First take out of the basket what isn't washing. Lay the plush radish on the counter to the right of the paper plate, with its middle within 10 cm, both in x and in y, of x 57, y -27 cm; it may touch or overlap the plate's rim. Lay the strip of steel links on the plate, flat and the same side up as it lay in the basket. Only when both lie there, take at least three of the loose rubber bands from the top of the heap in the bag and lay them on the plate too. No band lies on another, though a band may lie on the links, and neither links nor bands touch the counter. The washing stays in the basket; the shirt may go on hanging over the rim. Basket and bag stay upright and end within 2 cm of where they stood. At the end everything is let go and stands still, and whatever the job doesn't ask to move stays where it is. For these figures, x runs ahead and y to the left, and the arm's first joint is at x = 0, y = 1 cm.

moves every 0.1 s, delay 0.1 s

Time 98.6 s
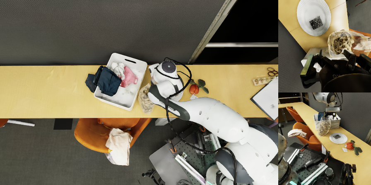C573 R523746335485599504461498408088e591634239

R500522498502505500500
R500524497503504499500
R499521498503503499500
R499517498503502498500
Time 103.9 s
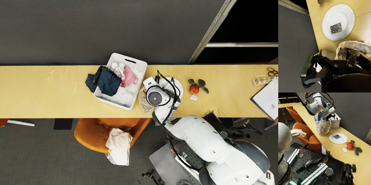C573 R531750341511586549479551416088e576635225

R495474495499499500500
R496474494500499500500
R497473493501499499500
R498473493502499498500
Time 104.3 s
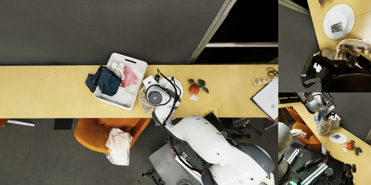C573 R529746341510586550479551417088e577633224

R499477493
R500482493
R501486493
R501488494
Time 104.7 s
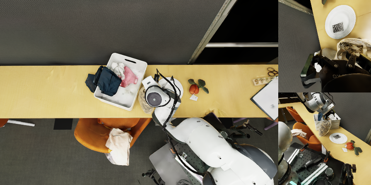C573 R529743341511584552481554418088e578632222

R501489494
R501489494
R500490494
R500493495
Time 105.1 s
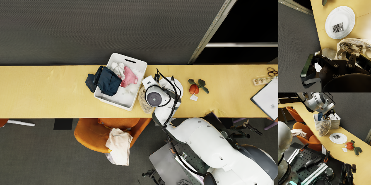C573 R529741341512585552480553418088e578631221

R500497496
hold
R500503500
R499503501
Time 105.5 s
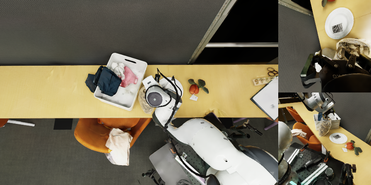C573 R529739339512585552480553417088e580629221

R498502501
R498501502
R498501502
R498501502
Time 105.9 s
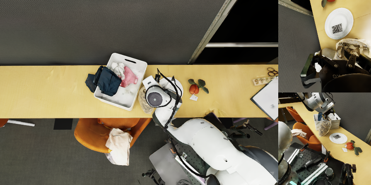C573 R530739339512585551480553417088e580629221

R498501502
R499501502
R499501502
R499501503
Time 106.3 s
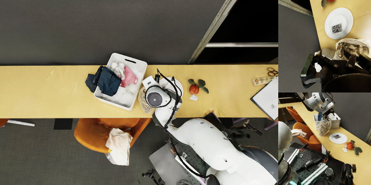C573 R529739339512585551480553417088e580629221

R499501503
R499501503
R499501503
R499500503
R499500502
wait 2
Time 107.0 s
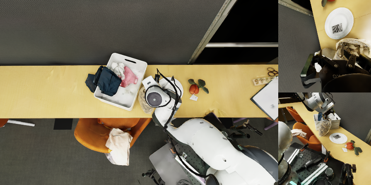C573 R529740339512585551480553417088e579630221

hold
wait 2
R498499492500500501460
R496499485500500501460
R495499480500500501460
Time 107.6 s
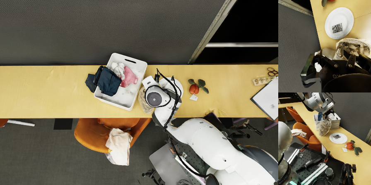C573 R529740339512585551480553417081e579630221

R496500476500500501460
R500501475500501500460
R504504475500501499460
R509504482500501499460
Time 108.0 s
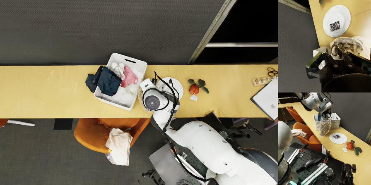C573 R524739334510585551480552417039e579629219

R512504488500501498466
R514504491500501498472
R512504491500501498472
R512498491499501499472
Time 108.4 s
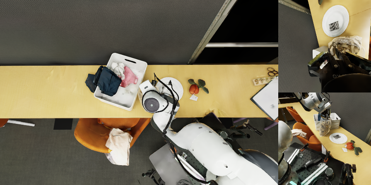C573 R524739333510585552480553417028e579628218

R511492491498501499490
R510477491494501500490
R508463492492500501490
R505449493489500502490
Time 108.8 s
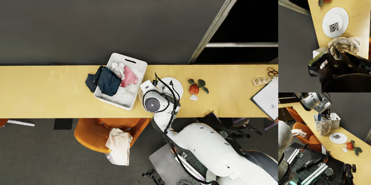C573 R526738333511585551479552417028e581627217

R502440493487499503490
R515454497489499503490
R528472501491499502490
R540489504492499502490
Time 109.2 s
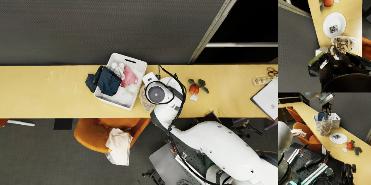C573 R529723333510589544477545413028e588622217

R535499501493499501490
R536502500494498502490
R535501499494498502490
R539499500494498503490
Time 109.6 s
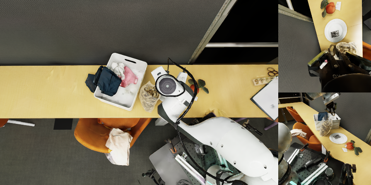C573 R541722337511591540477541412028e594620218

R531498500495498503490
R533501500496498504490
R534506499496498504490
R538510499495498504490
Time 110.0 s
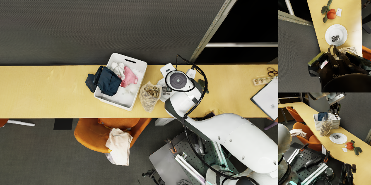C573 R553723340512592536477538411028e598619219

R530508498496498504490
R526516496496498504490
R522524493496498504490
R522533490495498504490
